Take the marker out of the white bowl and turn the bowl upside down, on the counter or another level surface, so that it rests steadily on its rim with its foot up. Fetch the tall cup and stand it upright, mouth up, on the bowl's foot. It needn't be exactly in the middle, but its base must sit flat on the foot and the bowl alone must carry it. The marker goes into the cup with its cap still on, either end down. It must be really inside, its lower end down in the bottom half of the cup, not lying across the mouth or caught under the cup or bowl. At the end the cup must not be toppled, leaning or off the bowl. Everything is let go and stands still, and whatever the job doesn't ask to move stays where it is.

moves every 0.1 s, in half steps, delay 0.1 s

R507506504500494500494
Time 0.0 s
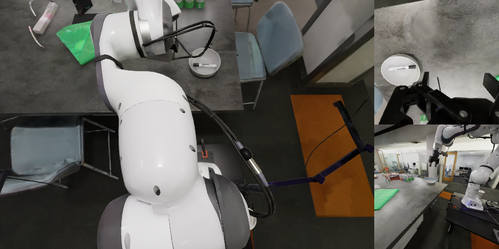C572 R473647373497597523402493517088e495577239

R513512509498490499494
R528526519496474498485
R542538531496462500490
R554548542494452499489
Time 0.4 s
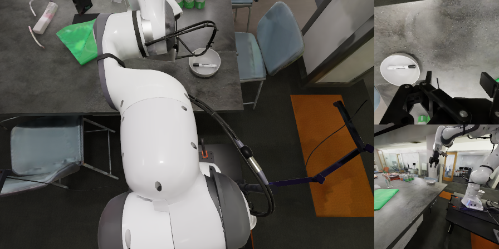C572 R475649374497598521401494510076e495576241

R558554549493448501500
R554554551493446501500
R550550556493444501500
R549548558493442501500
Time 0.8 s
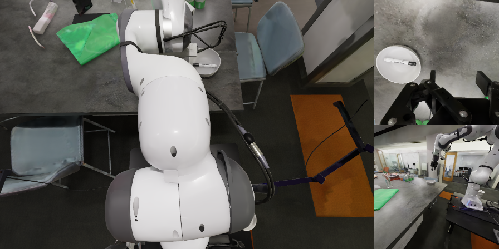C572 R485657378494599516401496486070e497576248

R548546559494442499500
R549546562496442500500
R549546562496442500500
R551548561496442500500
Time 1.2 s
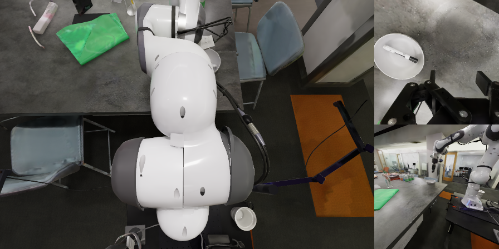C572 R494666384492599510409497459070e498575259

R553548562495444497500
R553548562495444497500
R555548563496444495500
R556548561496442495500
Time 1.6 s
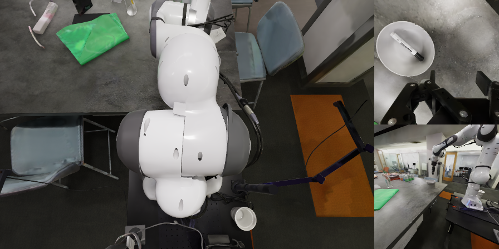C572 R503674391493600505423498436070e498577271

R559548560497444496500
R561548560497444496500
R565548561497444496500
R563548561497446496500
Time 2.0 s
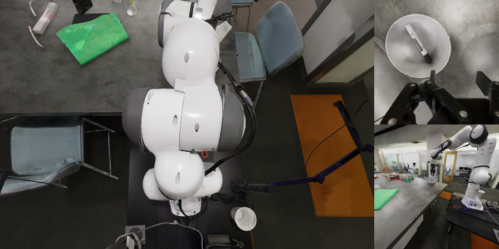C572 R512683397496600501447499415070e498580283

R558544558499450497500
R548534550501460498500
R539528546501466498500
R533520540503470499500
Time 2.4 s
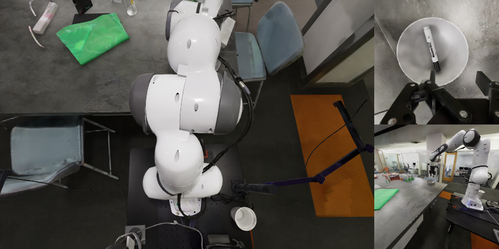C572 R519689402498600499465498406070e499583291

R528516537503474499500
R525512534503478499500
R523510530503482499500
R520506526503486499500
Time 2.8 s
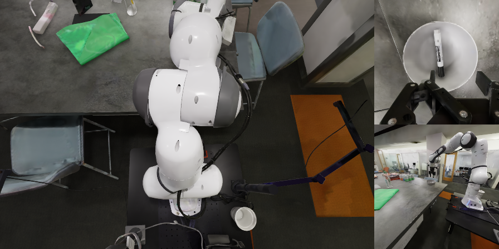C572 R522692405499600498477498403070e499586295

R519506524503486499500
R519506524503486499500
R521508525503486499500
R517506523503488499500
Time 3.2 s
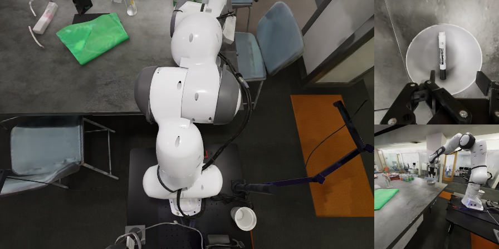C572 R525694407500600499483499401070e500587297

R515502519502492501500
R509500516
R508496515
R506496514
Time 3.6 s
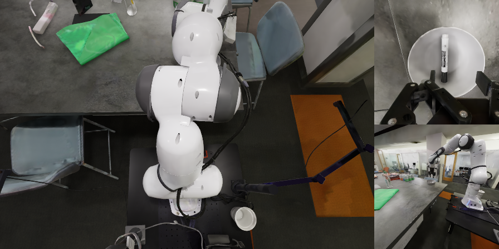C572 R526695408500600499485499401070e500588299

R504496514
R503496511
R501498507
R501500503
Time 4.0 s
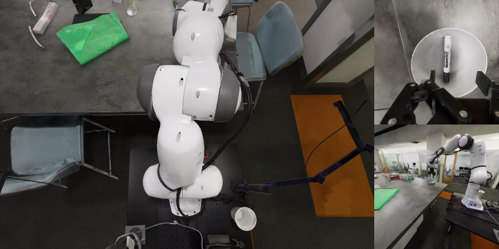C572 R526694409500600500487500401070e500588299

hold
hold
R496500498
R496500498
R496498498
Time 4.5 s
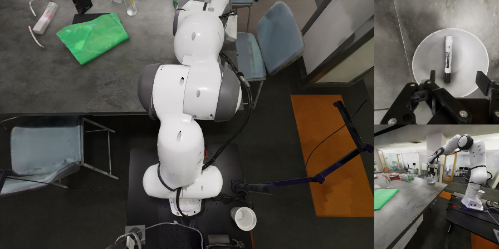C572 R527694410500600500487500401070e501588300

hold
hold
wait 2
R501508498501500503495
R504516497502500505495
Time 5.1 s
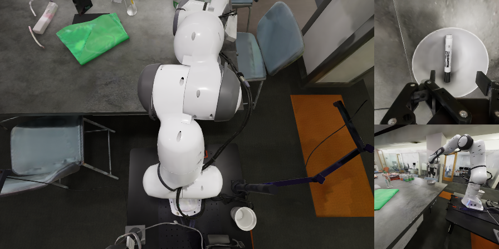C572 R526694410499600500487499401069e501588300

R510540498502500513483
R516560499503498520487
R521578500504498522475
R526586502506498523485
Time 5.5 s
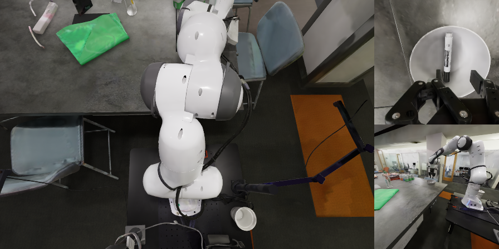C572 R527700409490599499487498401051e503590302

R520566506505500516486
R517560507505500512488
R513550509506500510493
R510536512506498506493
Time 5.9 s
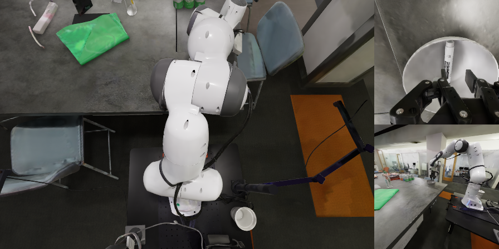C572 R530709408481598500488497401034e506593305

R512536511
R515534510
R512530511
R511528508
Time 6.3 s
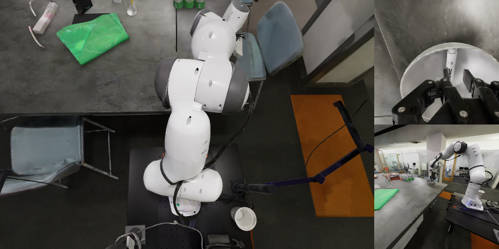C572 R531713408479598500489498401031e508595308

R511526508
R511526508
R511524508
R511524508
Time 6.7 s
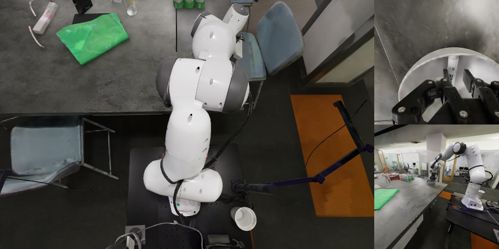C572 R531717408478598500489498401031e508596309

R511522508
R511516508
R510512507
R507508508
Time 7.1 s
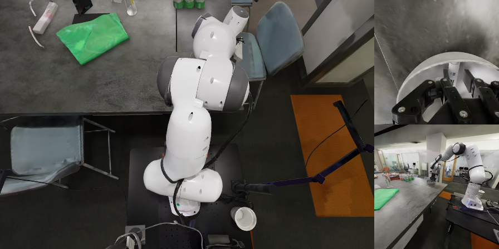C572 R532719408478598500489498401031e509597310

R507506508
R507506508504502497469
R507506508504502497469
R506506506503502499472
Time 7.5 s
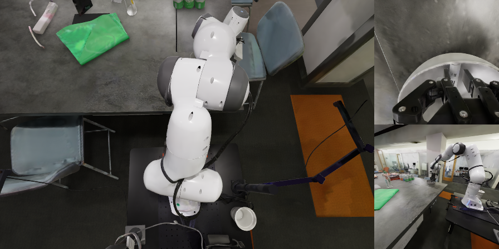C572 R533719409479598501489499401019e509598310

R504504502503502499481
R502504501500500500484
R503504499500500500484
R502504496500500500484
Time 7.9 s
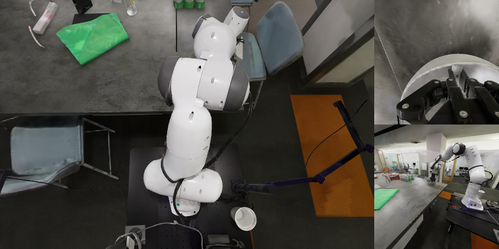C572 R533719409479598502488500401015e509597309

R502504496
R502504496
R502504496
R502504496
R502504496
R502504496
R502504496
R502502496
R502502496
R502502496
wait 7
R499486497
R499470497
R500428496
R500386496
R505360482497508496490
R511348467496516495490
R519370442495530493490
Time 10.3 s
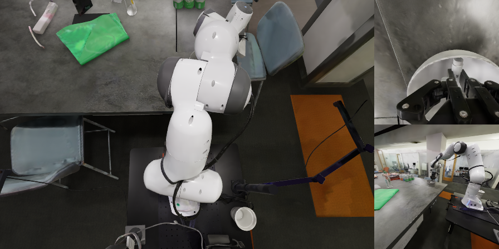C572 R535711410479598504487501401015e509595306

R525400418493540492490
R514434422492534494490
R515450415492538494490
R518454415493542492490
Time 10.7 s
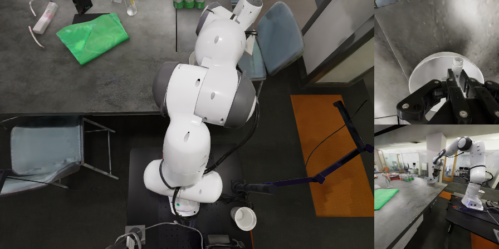C572 R540699402483598505472500404015e508588297

R514458431496536491490
R517452425496540491490
R519448422497544489490
R512452434496538491490
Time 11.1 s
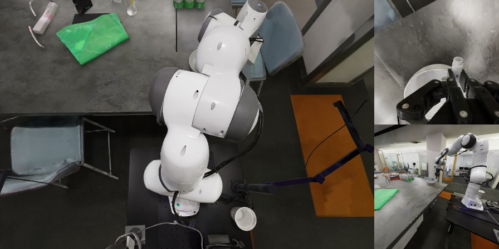C572 R545698393487599505455499411015e507584290

R516450427496540491490
R519448422496544491490
R514454435498536492490
R518452428498540492490
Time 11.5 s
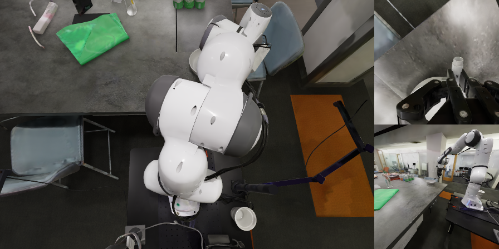C572 R550695383491600504439498421015e506581283

R521450423496544491490
R516454436498538492490
R520454429495540493490
R525452423495544493490
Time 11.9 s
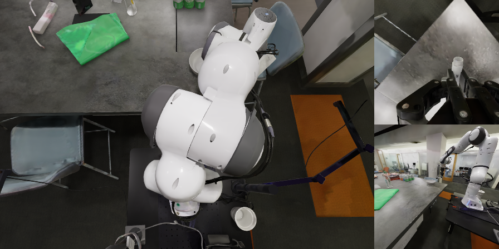C572 R554692374495600503426498433015e506578275

R519456433495538493490
R522454424494542494490
R524452416492546494490
R518456428493538496490
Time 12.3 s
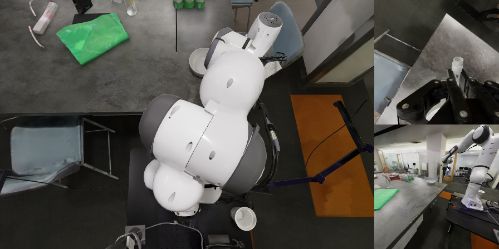C572 R560690364499600501413500450015e505577268

R519454422491540495490
R523452415490546497490
R518456428491538495490
R521454423490542497490
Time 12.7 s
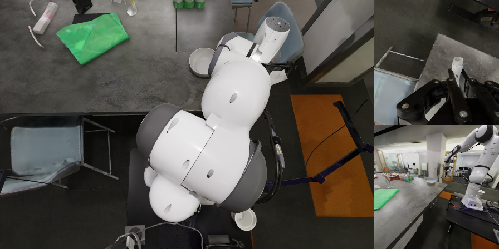C572 R564688356500600498407499464015e504576263

R523454415490546497490
R518458428492538498490
R522456421490542497490
R523454415490546497490
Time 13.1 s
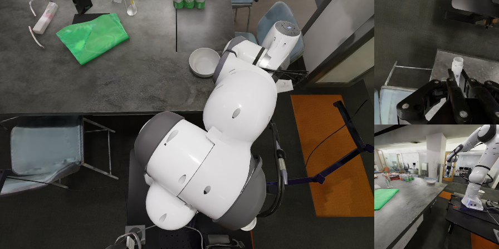C572 R568685346499600494401498484015e504576258

R515458429490538497490
R519458422490542497490
R521456414488546496490
R516460427490538497490
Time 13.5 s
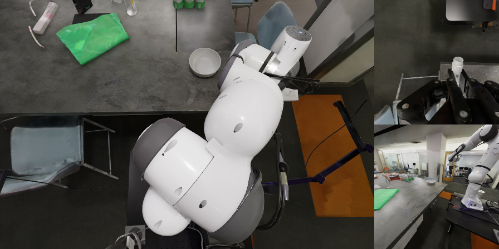C572 R572683337498600490400498500015e503575255

R519458422490542497490
R521458414489546499490
R515462429489538499490
R519460422489542499490
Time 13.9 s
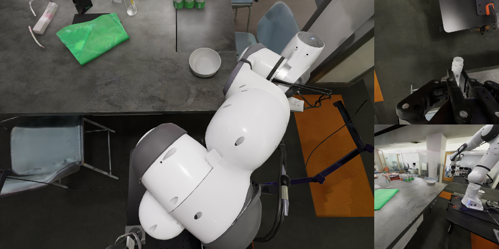C572 R576681328496599487402498519015e502575252

R520458415488546501490
R517460430491538500490
R521458423491542500490
R523454417488548501490
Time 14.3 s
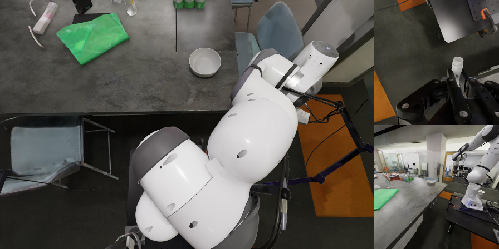C572 R579680318491598485407498536015e501575250

R516456431488540501490
R520456424488542501490
R522456419487546502490
R518458432488538501490
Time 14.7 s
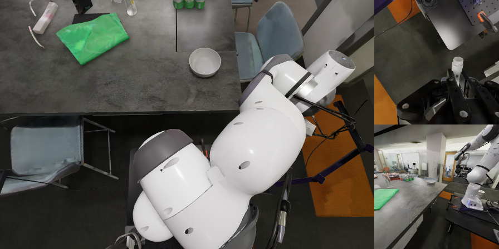C572 R582679308487598484415497553015e501576248

R521456423489542503490
R522456416489546503490
R516458431489540503490
R519460426489542503490
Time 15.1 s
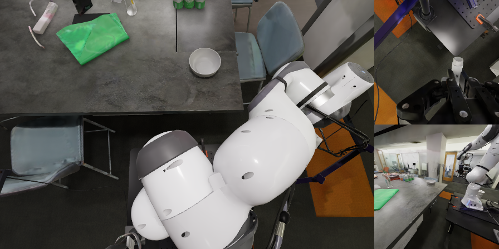C572 R586677296481597484428497570015e501576247

R519460422488546505490
R513462437488538505490
R516464427489544508490
R519464422489548508490
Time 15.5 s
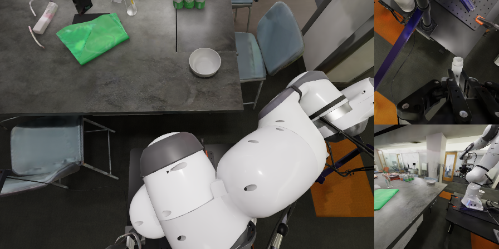C572 R588676288476596485440498580015e501576246

R515468438491540509490
R516468431491544509490
R515468429492548511490
R511468445493540510490
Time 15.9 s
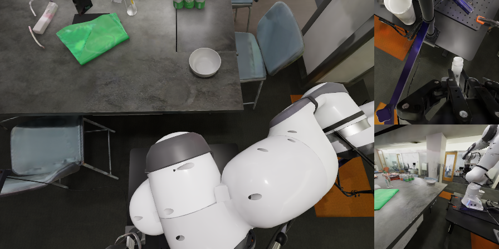C572 R591675277471595487456499590015e502576246

R513468437494544511490
R514468431493550512490
R511470445494542511490
R511470436495544513490
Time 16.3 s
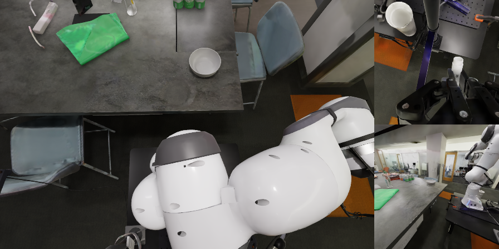C572 R593674267466594492473498596015e504576247

R511470431495548513490
R508470446494540511490
R509474437495544513490
R504476432495550513490
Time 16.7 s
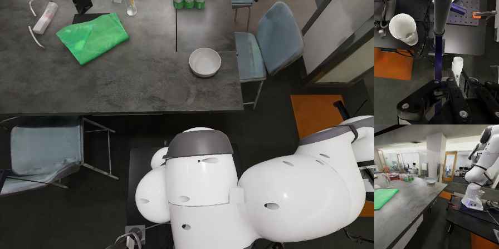C572 R595674257461592499491498600015e506576247

R503474447495540513490
R499478438497544514490
R492482434497548514490
R484490424499556515490
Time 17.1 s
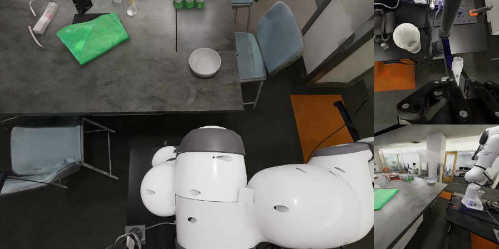C572 R595675247458590506510498599015e509577248

R477494415501558516490
R482488441500546513490
R477490445500544513490
R474496447501546514490
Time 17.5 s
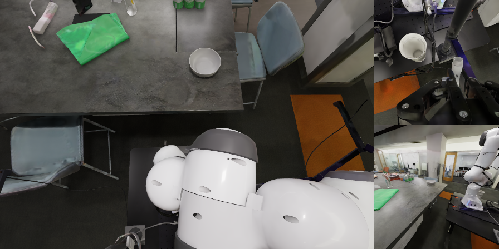C572 R592678234457588518533497594015e511577248

R476492460500538513490
R468500454501542514490
R464504454503544515490
R464502461504540514490
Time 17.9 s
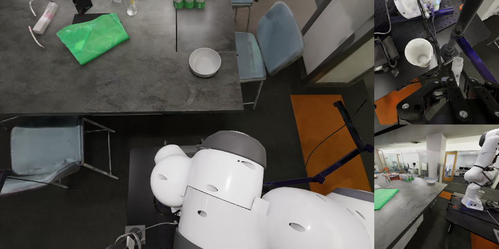C572 R589681226457587526549498587015e513577247

R466502462503538511490
R472498472503532511490
R478496477502530508490
R482494483502526508490
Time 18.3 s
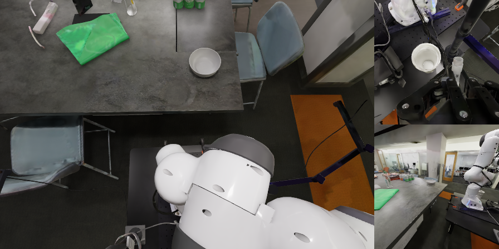C572 R584684218459584535562498578015e514578246

R487494486501522507490
R491490491501520507490
R494490494501518507490
R494490494501518507490
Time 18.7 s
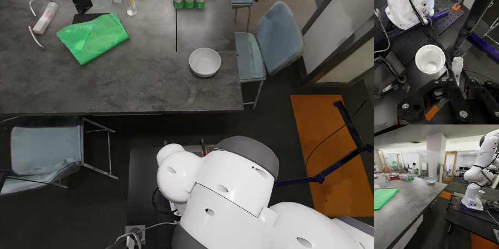C572 R581686215461583539569498573015e516578246

R495490493502516505490
R493490492500516504490
R496486495500514504490
R499484502500510504490
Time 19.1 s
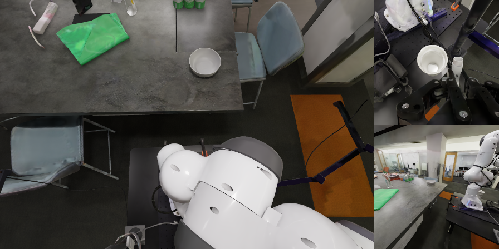C572 R579687213461582541572499570015e517578246

R504482505501510503490
R505482507500508504490
R503482506500508504490
R504482505498508504490
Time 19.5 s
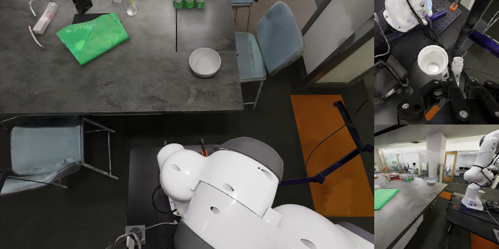C572 R579687213462582542573499569015e517578246

R504480505499506502490
R503480504
R502482505
R499486506
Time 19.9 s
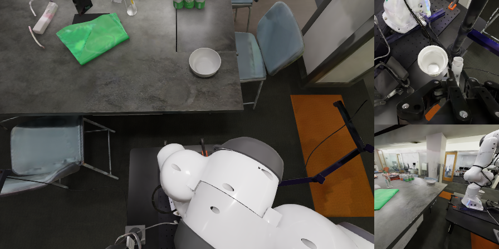C572 R580686213462582542575500567015e517578246

R499492506
R499496506
R498498504
hold
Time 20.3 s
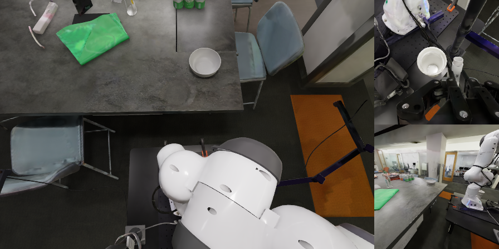C572 R580685213462582543575500566015e516578246

hold
R497504501
R496504500
R496504500
R496504500
R498504499
hold
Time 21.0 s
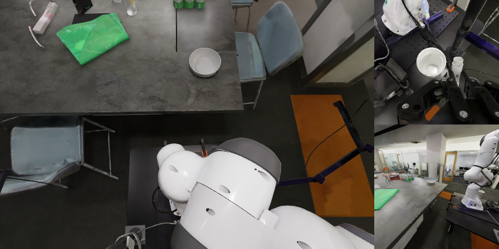C572 R580685214462582543575500566015e515578245

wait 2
R486502504504500505490
R472504510507500508490
R446506521517500516490
R426506529523498521490
R423506530524498519490
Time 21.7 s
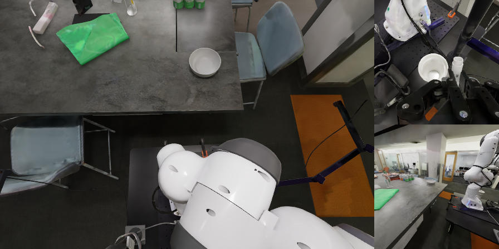C572 R575685216458578546575501566015e515578245

R419512529525498520490
R417516528529498522490
R423516525528500519490
R440538516523500517490
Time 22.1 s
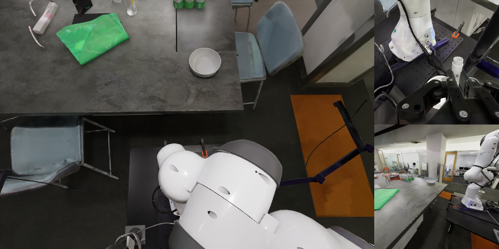C572 R563686222450567555575501567015e516578245

R456560511520502513490
R478584504513502509490
R494600494510500507490
R507594488
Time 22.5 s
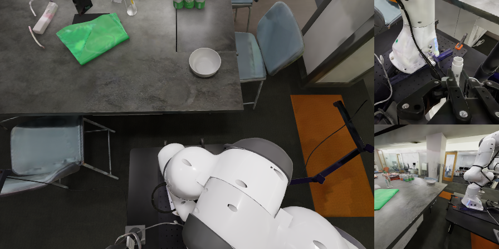C572 R555694225446558561575500566015e524581248

R511598483
R514594482
R515586481
R514576478
